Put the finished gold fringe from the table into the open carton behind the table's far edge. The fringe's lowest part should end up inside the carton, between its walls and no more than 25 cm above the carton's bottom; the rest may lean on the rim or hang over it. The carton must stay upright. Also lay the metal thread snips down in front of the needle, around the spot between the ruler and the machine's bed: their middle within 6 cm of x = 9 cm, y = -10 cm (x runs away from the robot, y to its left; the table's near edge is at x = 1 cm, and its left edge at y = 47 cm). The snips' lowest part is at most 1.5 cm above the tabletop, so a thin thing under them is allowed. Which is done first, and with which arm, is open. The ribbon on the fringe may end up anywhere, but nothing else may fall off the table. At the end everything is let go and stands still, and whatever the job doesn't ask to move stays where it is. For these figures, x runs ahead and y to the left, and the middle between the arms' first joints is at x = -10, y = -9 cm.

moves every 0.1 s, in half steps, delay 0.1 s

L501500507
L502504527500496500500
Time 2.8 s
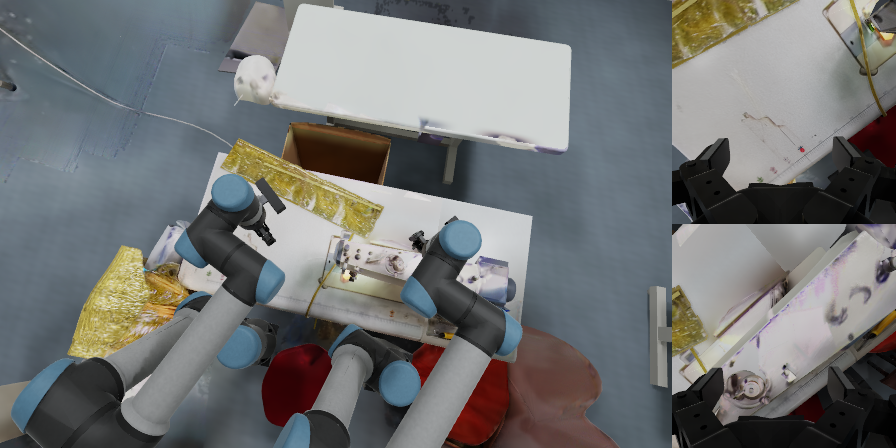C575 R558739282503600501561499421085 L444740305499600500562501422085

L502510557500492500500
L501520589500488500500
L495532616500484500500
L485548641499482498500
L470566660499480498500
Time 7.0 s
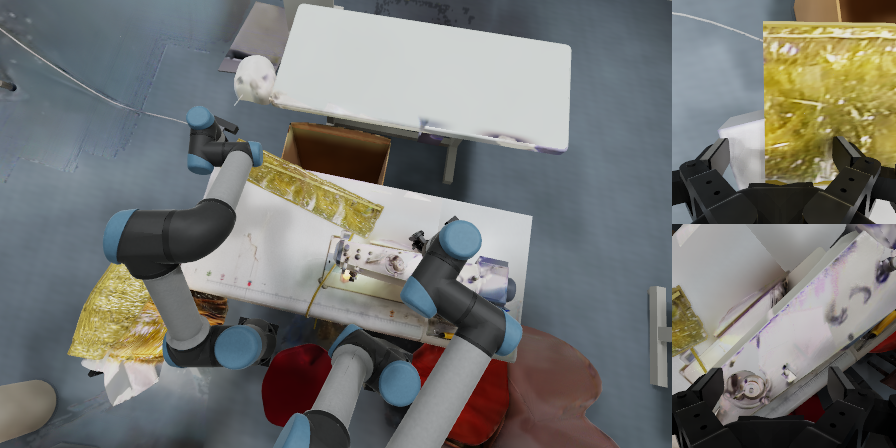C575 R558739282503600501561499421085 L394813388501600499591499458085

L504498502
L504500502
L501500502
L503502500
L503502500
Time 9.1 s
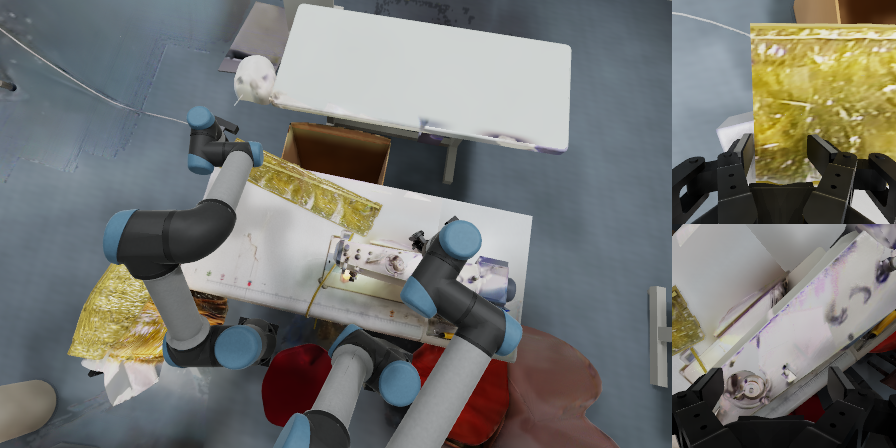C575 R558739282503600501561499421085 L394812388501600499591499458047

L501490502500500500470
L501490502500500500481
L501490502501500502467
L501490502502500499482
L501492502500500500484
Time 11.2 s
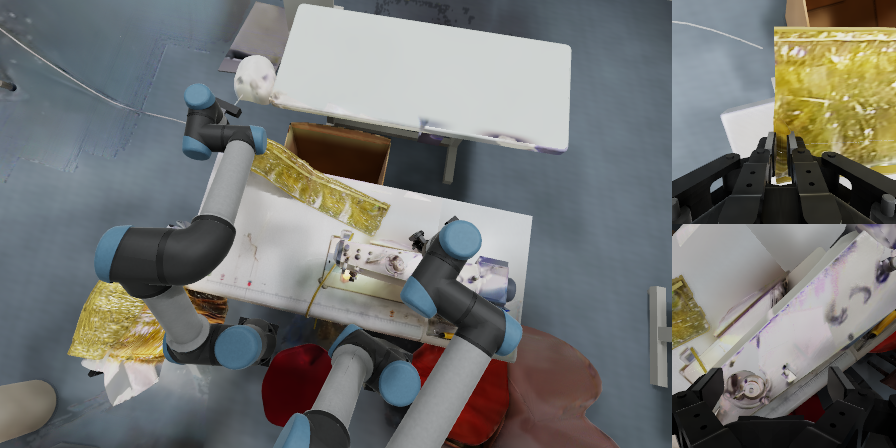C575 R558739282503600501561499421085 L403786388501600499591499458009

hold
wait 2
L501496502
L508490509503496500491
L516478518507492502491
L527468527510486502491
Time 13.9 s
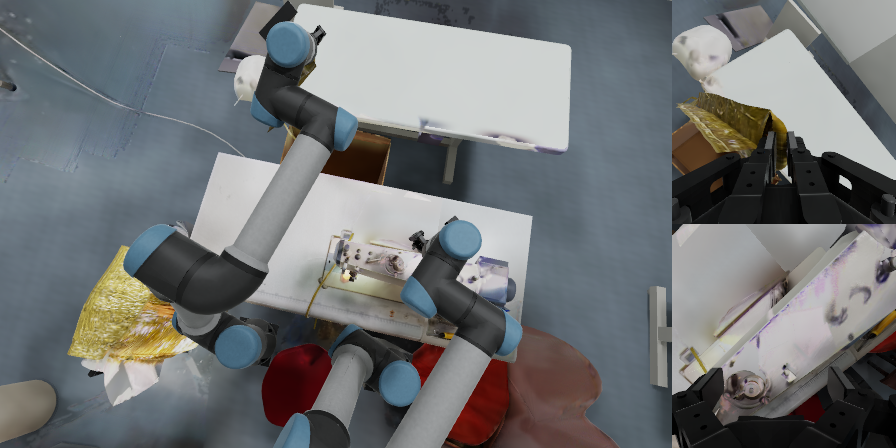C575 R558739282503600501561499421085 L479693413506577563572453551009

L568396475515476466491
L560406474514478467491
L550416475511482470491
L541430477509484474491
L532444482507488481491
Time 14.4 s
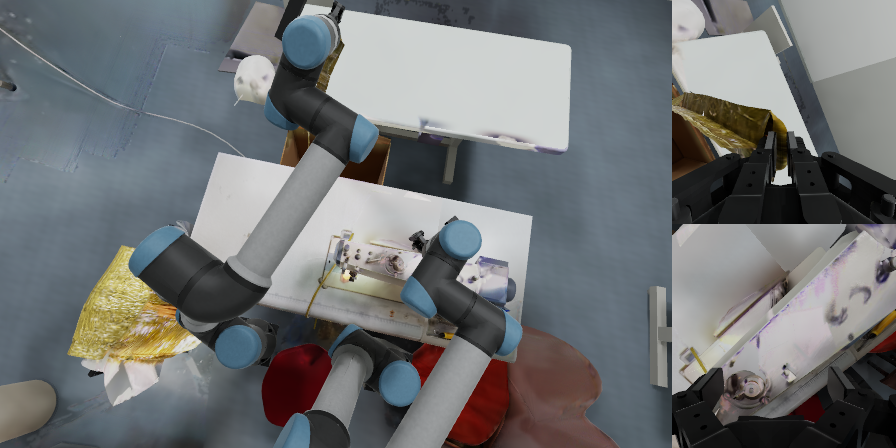C575 R558739282503600501561499421085 L493672408513568572547432556009

L524458487505492485491
L515474492505496490491
L506488495
L502496499
hold
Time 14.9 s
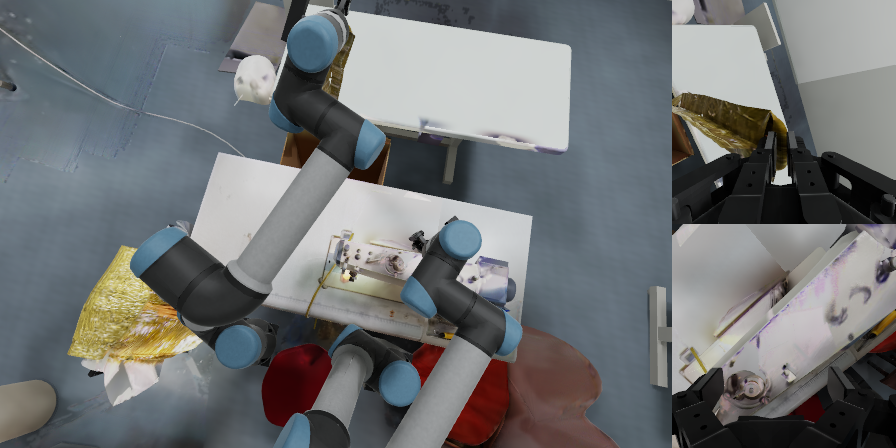C575 R558739282503600501561499421085 L497665405515564575538426555009

hold
hold
hold
hold
hold
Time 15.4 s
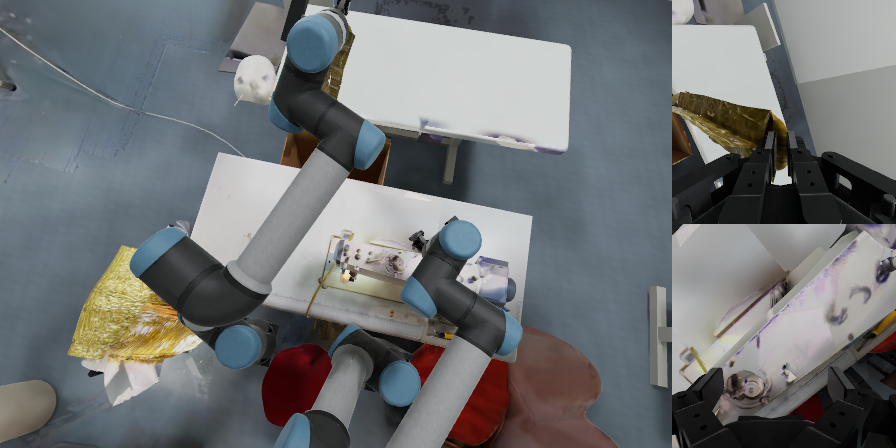C575 R558739282503600501561499421085 L497664405515564576538426555009

hold
hold
hold
hold
hold
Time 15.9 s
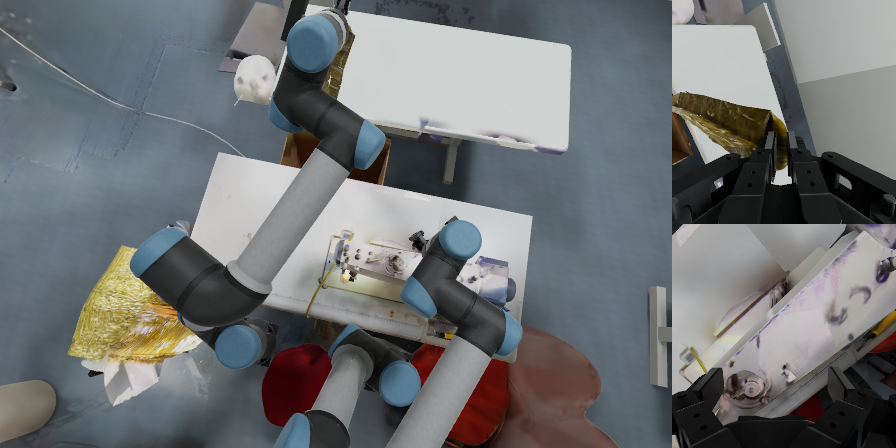C575 R558739282503600501561499421085 L497664405515564576538426555009

hold
hold
hold
hold
hold
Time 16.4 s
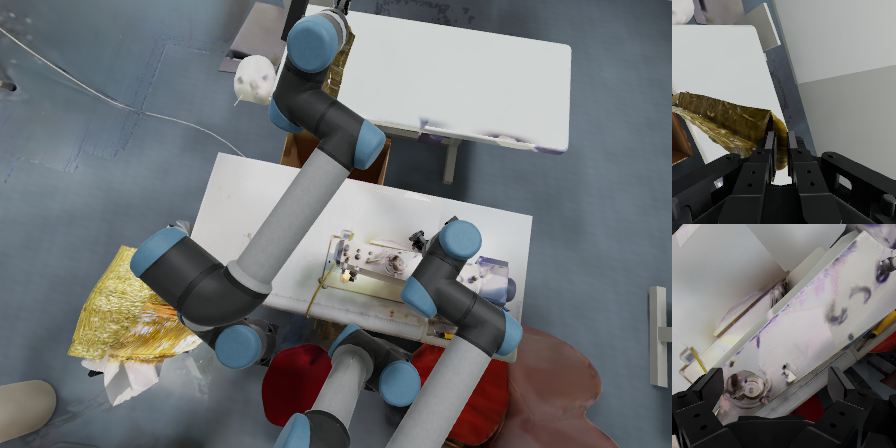C575 R558739282503600501561499421085 L497664405515564576538426555009

hold
hold
hold
hold
hold
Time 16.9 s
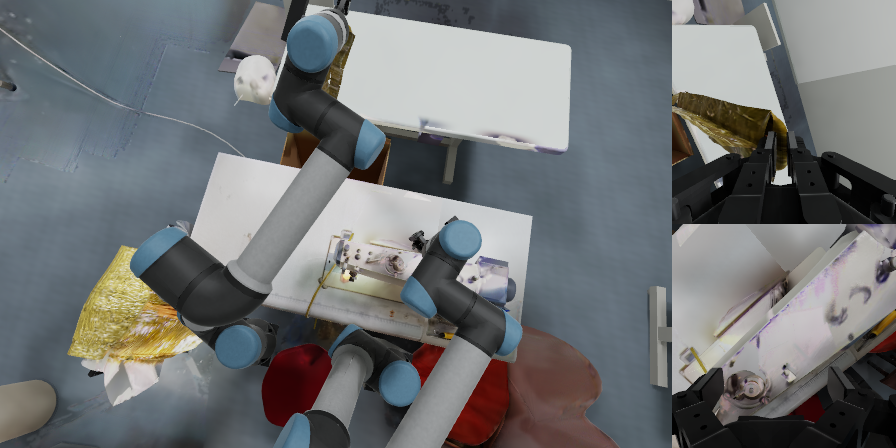C575 R558739282503600501561499421085 L497665405515564576538426555009

hold
hold
hold
hold
hold
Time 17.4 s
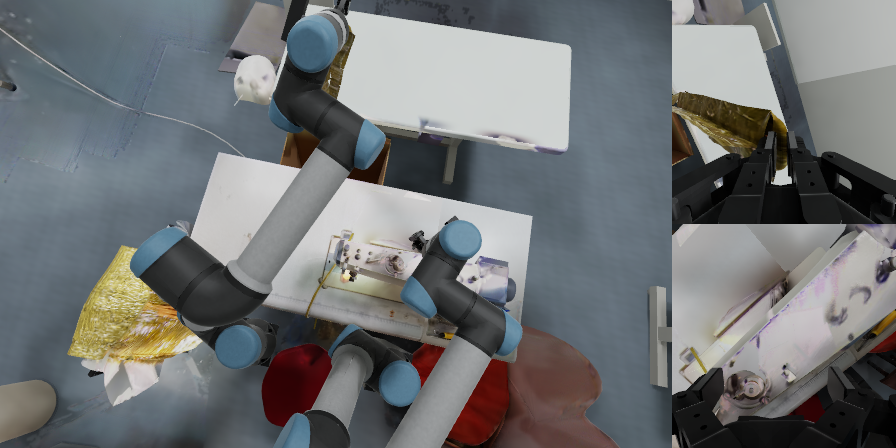C575 R558739282503600501561499421085 L497665405515564576538426555009

hold
hold
hold
hold
hold
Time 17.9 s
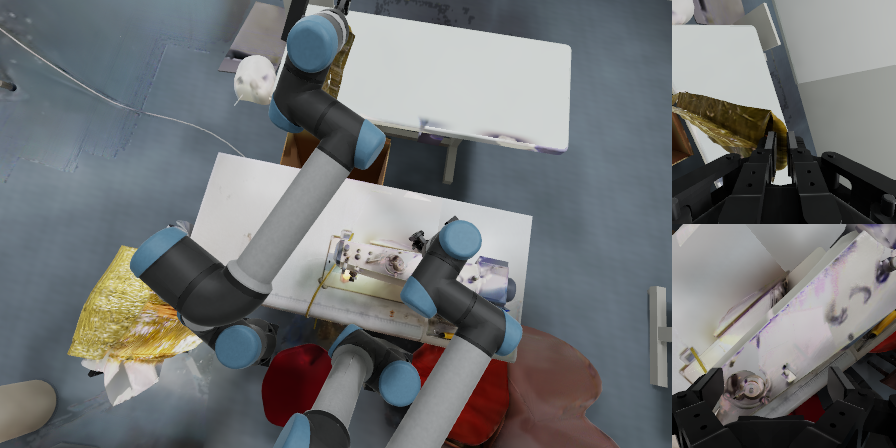C575 R558739282503600501561499421085 L497665405515564576538426555009

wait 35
L503508503497498500491
L508532512493496495491
L515568524486490491491
L522610534481486487491
L527646543474478486491
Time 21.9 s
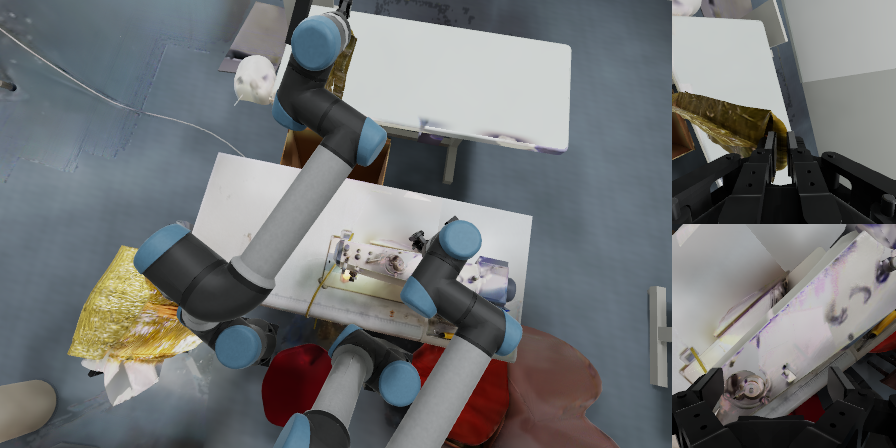C575 R558739282503600501561499421085 L499672408515567573533427560009

L528680547469474482491
L527706549465466478491
L520730544462462478491
L513748536460456479491
L507762526457454482491
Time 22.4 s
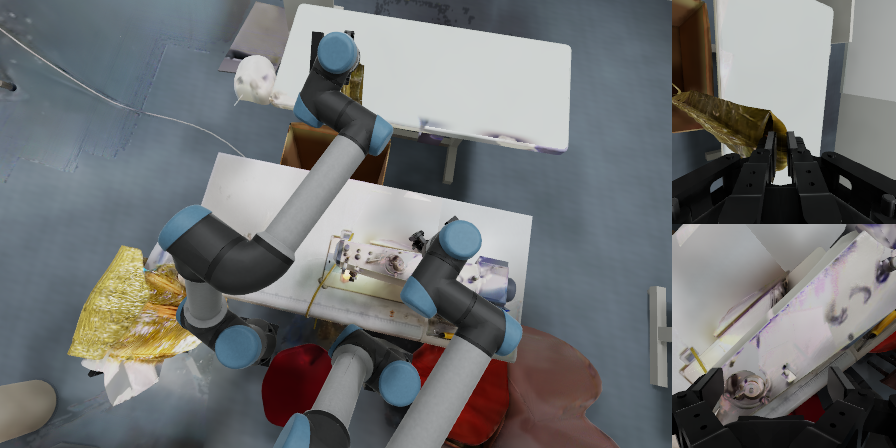C575 R558739282503600501561499421085 L504709418511580559509440580009

L498768513457450482491
L489768502456446483491
L479764489457444487491
L475752477460444490491
L468738464462446493491
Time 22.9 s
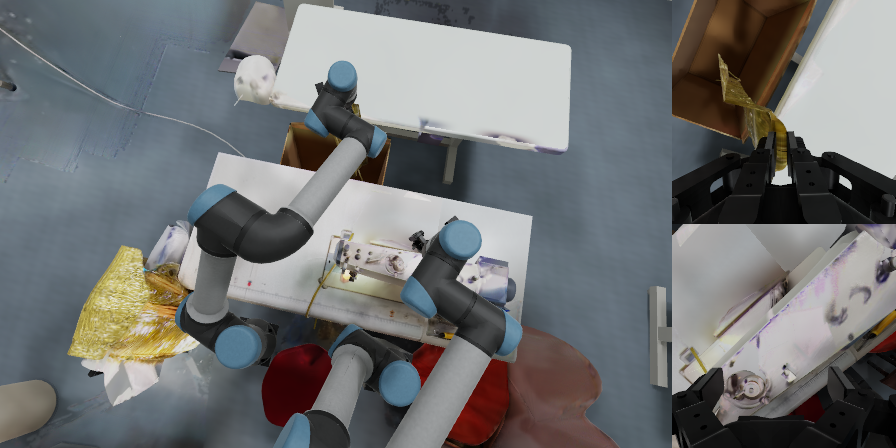C575 R558739282503600501561499421085 L503774420505595530464474589009

L466716458463448495491
L465694454468452496491
L468666454473458500491
L472634456477464501491
L477598464483474502491
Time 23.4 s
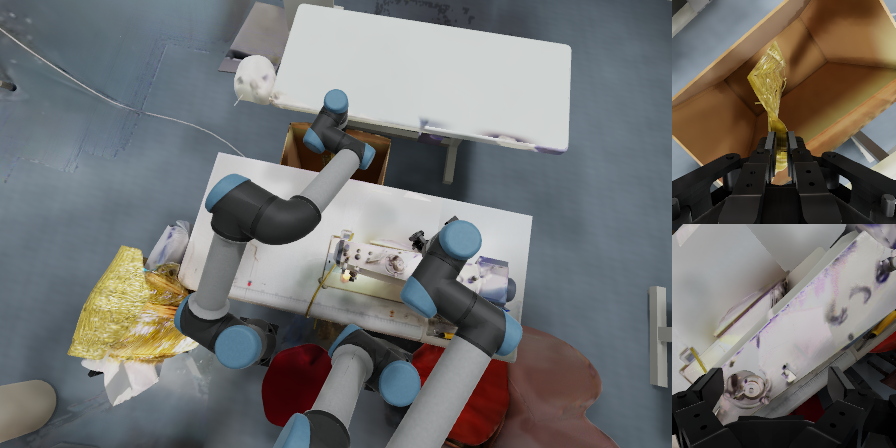C575 R558739282503600501561499421085 L495818411501600507432496573009

L485562476489484502491
L491530487496492501491
L498512494
L497504497
hold
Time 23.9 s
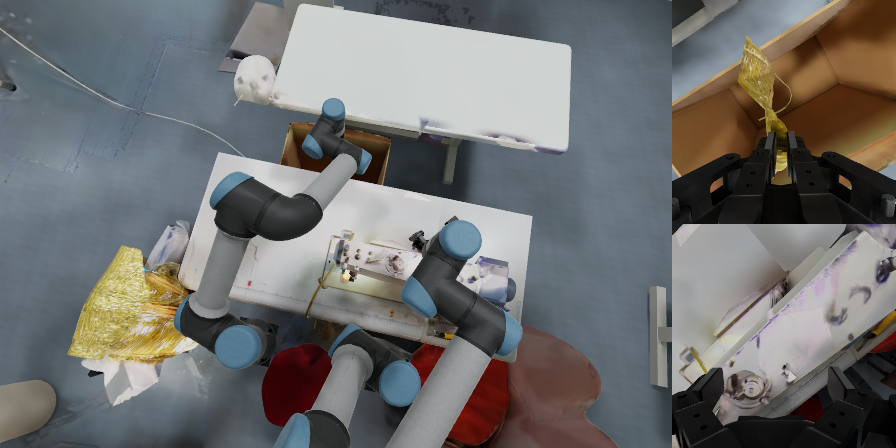C575 R558739282503600501561499421085 L493828407500600500425500566009

hold
L501536507498490501491
L503614524498466501491
L501686534500446500491
L497680527500448500491
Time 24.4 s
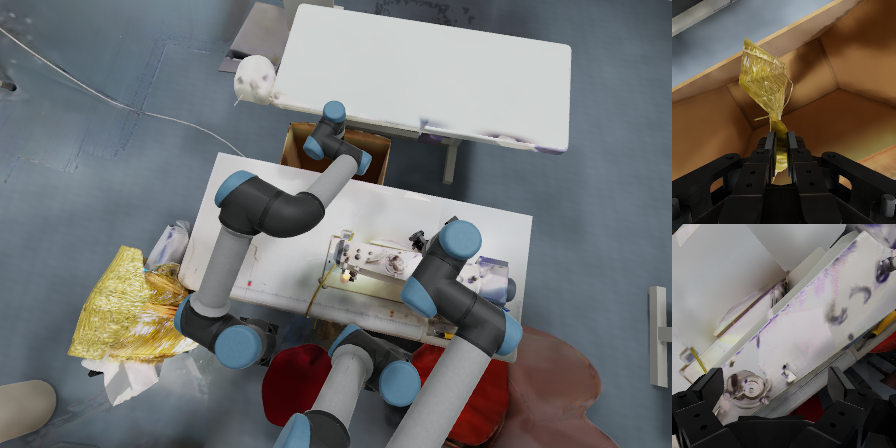C575 R558739282503600501561499421085 L493839410500600500417500556009

L496600511500472500491
L498530501500492500491
hold
hold
hold
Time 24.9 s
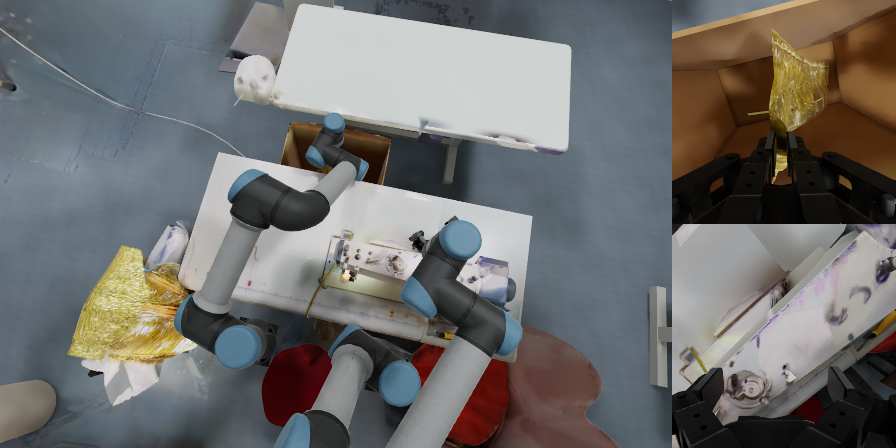C575 R558739282503600501561499421085 L493857412500600500409500541009

hold
hold
hold
hold
hold
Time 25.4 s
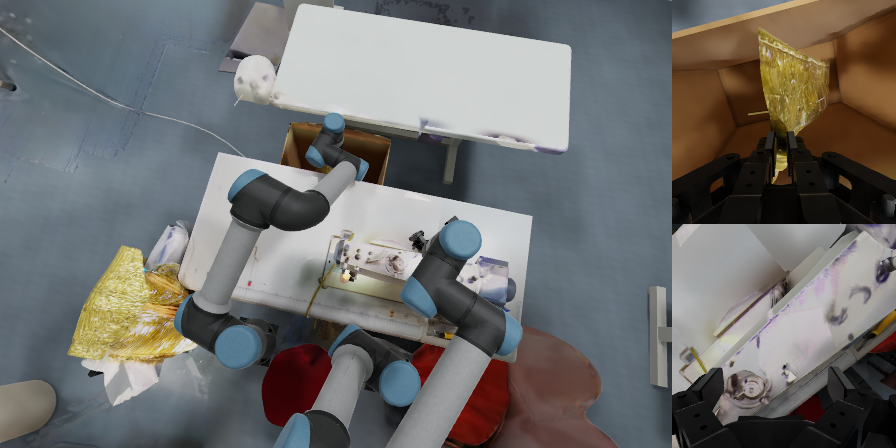C575 R558739282503600501561499421085 L493857412500600500409500541009

hold
hold
hold
hold
hold
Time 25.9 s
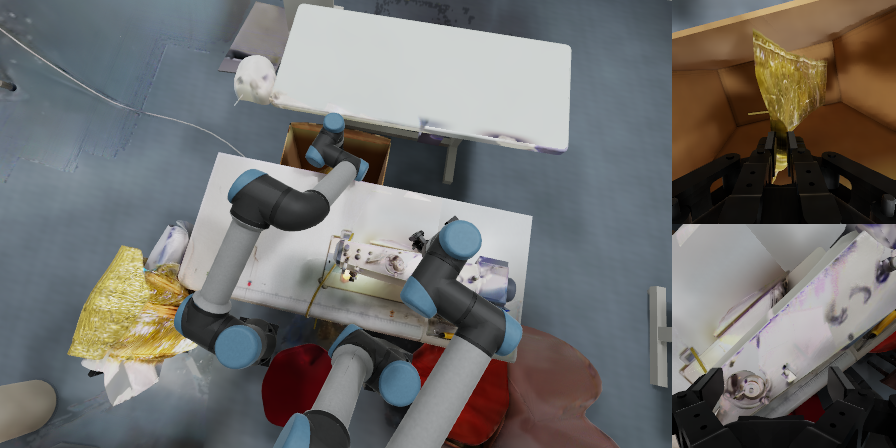C575 R558739282503600501561499421085 L493857412500600500409500541009

hold
hold
hold
hold
hold
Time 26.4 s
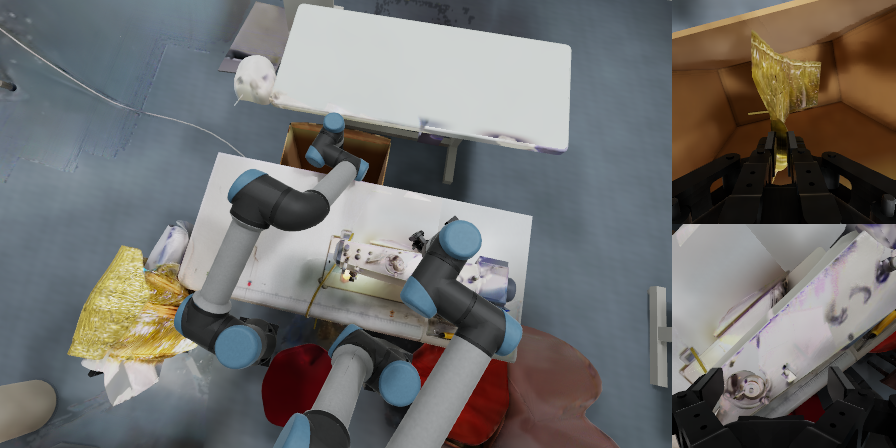C575 R558739282503600501561499421085 L493857412500600500409500541009

hold
hold
hold
hold
hold
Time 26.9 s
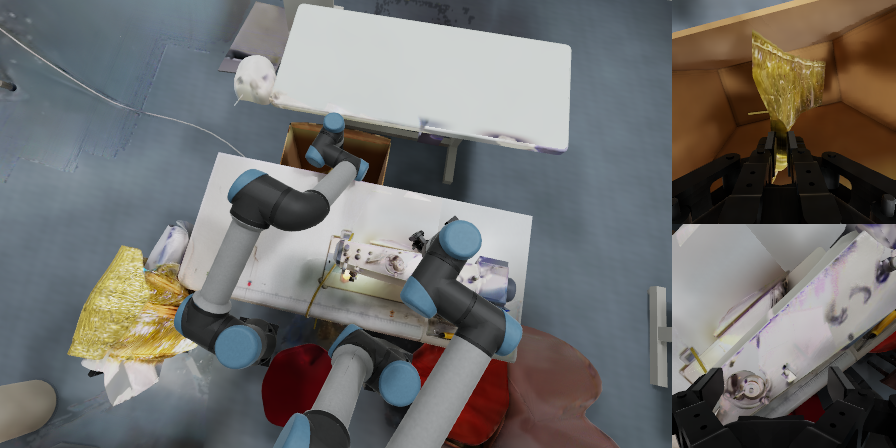C575 R558739282503600501561499421085 L493857412500600500409500541009

hold
hold
hold
hold
hold
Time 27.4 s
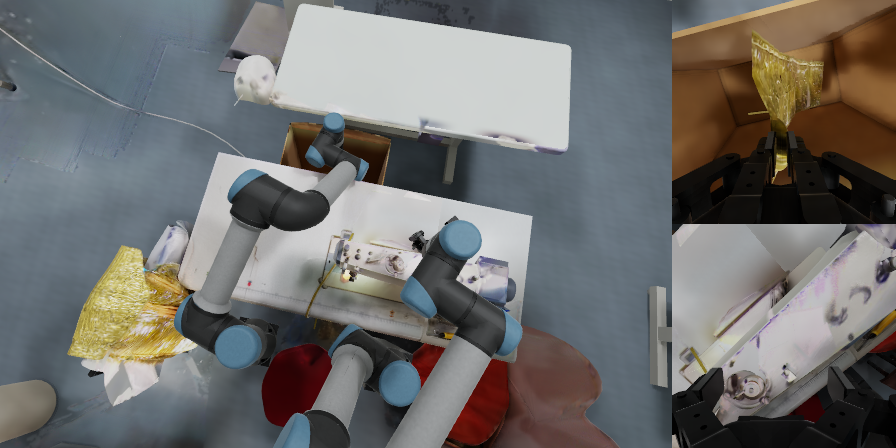C575 R558739282503600501561499421085 L493857412500600500409500541009

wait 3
R500500500500472500487 L500500500500500500525
R500500500499444498487 L500500500500500500525
R500500500499406498476 L500500500500500500525
R500500500496390498487 L500500500500500500515
R500500500496376498476
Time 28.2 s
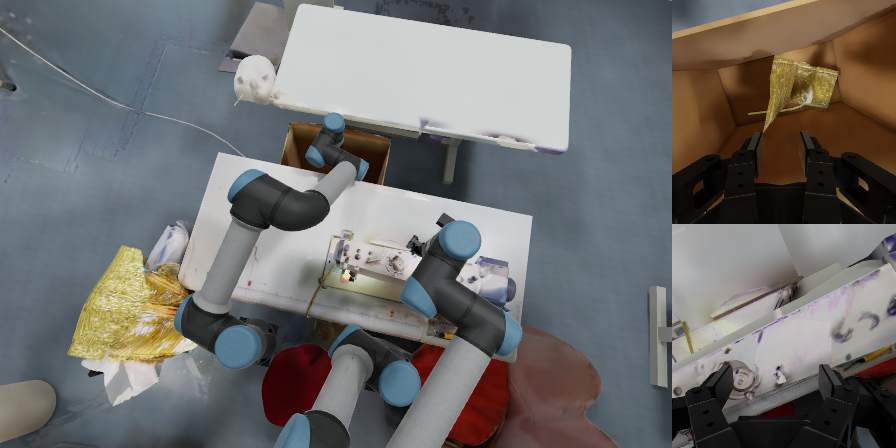C575 R559739282503600501581498441071 L493857412500600500409500541031

R500500500496376498487
R500500500497374500485
R500502500497374500500
R500502500497390500500
R500500500499408498500
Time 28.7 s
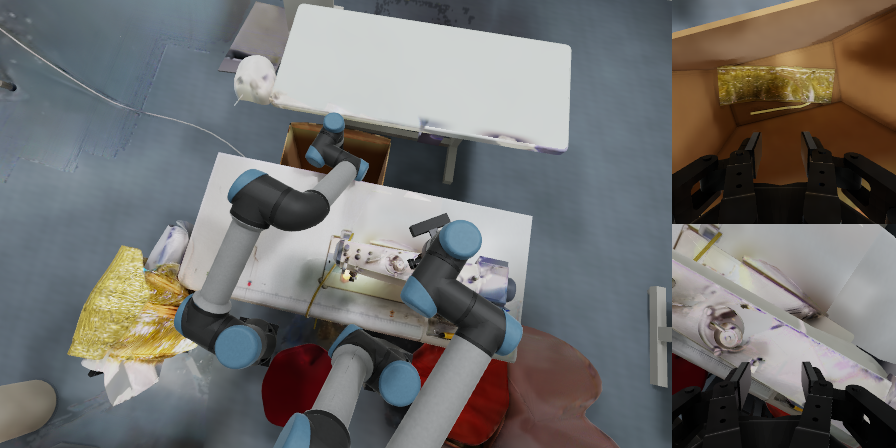C575 R559739283503600502590497544043 L493857412500600500409500541034

R500500500499450498500
R500500500500480500500
hold
hold
L501470502
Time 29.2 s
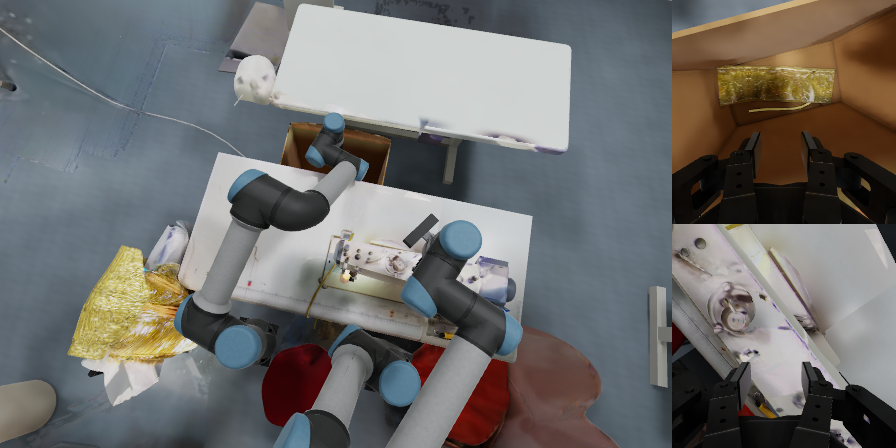C575 R559739283502600502573497569043 L493857412500600500409500541034

L504396505
L503306500
L499250490
L493258477
L493324477
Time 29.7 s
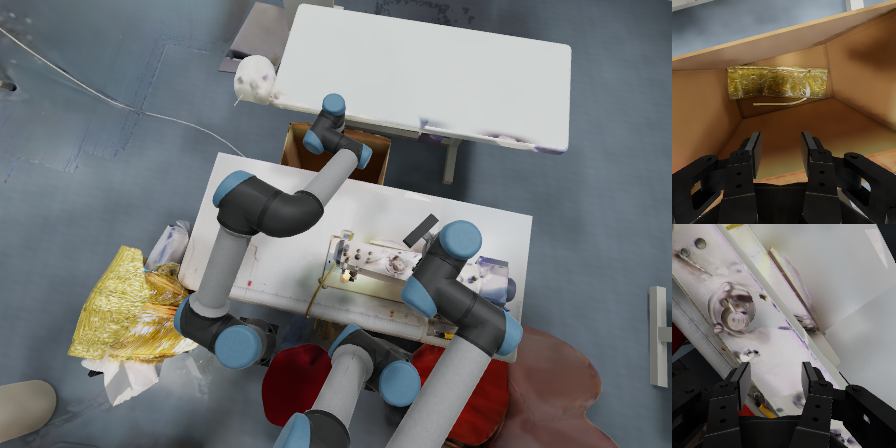C575 R559739283502600502573497569043 L493829412500600500409500541034

L497416484
L500480494
L502504499
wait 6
R508500493
R525504480497500500500
